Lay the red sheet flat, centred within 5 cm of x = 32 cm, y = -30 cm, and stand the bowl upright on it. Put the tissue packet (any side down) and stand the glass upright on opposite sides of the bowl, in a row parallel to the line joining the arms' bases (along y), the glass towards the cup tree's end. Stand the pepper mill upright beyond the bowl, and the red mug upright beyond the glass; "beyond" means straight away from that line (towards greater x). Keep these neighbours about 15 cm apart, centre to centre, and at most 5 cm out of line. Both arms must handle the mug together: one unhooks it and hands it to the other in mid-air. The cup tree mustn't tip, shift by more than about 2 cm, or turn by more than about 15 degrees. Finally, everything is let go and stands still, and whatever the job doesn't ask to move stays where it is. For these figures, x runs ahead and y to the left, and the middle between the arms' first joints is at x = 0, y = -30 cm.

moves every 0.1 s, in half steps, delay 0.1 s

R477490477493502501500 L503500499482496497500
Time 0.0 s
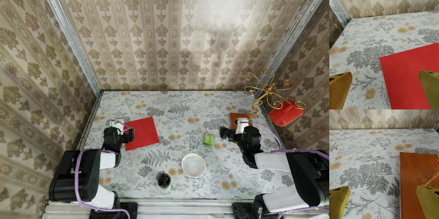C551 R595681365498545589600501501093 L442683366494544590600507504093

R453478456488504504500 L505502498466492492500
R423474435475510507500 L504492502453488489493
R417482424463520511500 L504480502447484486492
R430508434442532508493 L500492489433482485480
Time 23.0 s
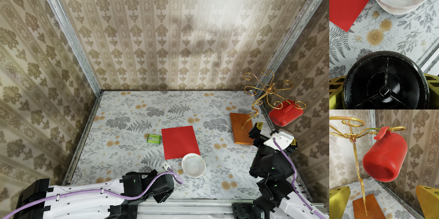C551 R614630331558490581581500442092 L502684292534588533567502426061

L512420529
L522434572503498493490
L524448612503498497490
L533456639505500498490
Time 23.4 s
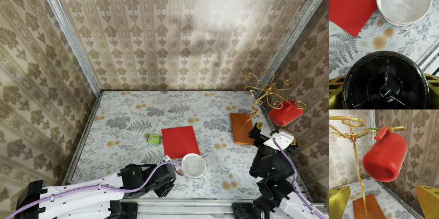C551 R614630331558490581581500442092 L503677301532589533572500431061

L548452650509504493490
L561446654512508488490
L567444661515506485490
L565444666515502485490
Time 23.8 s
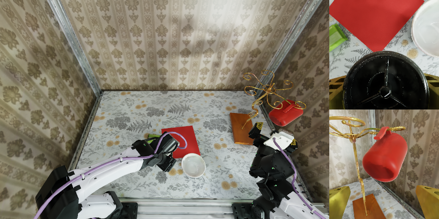C551 R614630331558490581581500442092 L507676327526591532577501436061

L560446666517500485490
L558450667516496487490
L553452668516494487490
L551460667514494488490
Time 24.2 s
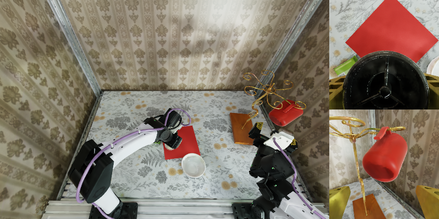C551 R614630331558490581581500442092 L514674350526590535580500441061

L546466665512492492490
L540480658509492495490
L538490653508492497490
L529502632505494498490
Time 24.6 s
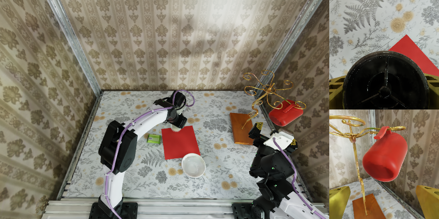C551 R614630331558490581581500442092 L522675377525588540585500447061

L521510615505496498490
L508512573
L504512543
L500506520
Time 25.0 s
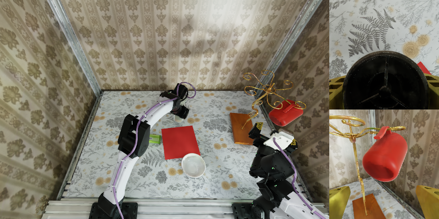C551 R614630331558490581581500442092 L525683390523589539586500450061

L503498519508504497490
L505500519509504495490
L505508519509504495490
L503516519509504495490
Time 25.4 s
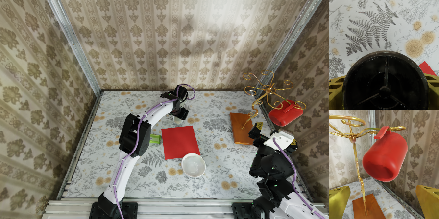C551 R614630331558490581581500442092 L525685390523589540586500450061

L504520517508504497490
L500520511505504498490
L495520502
L492516499499504502528
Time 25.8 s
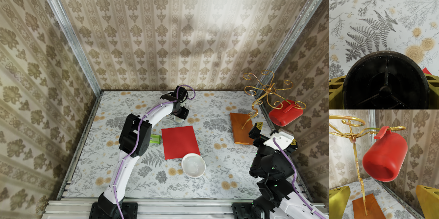C551 R614630331558490581581500442092 L526685393526586544586500450061

L489512495497502503528
L489478495496502505524
L490438498
L488420493
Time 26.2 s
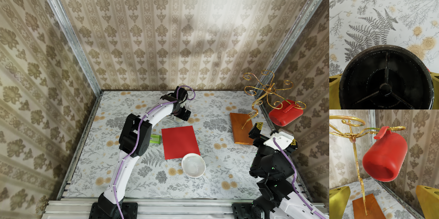C551 R614630331558490581581500442092 L526683392525587543586500450087

L483422484
L455438436494504504500
L436422399492506503500
L427400369494508498500
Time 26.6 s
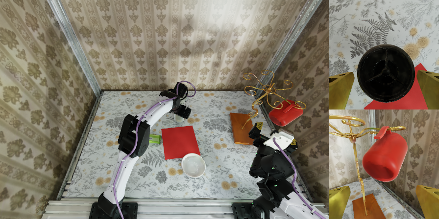C551 R614630331558490581581500442092 L522680385522590538586500450087

L433382370501508492500
L447404358496512490493
L459438350487516490493
L490482342471522492484
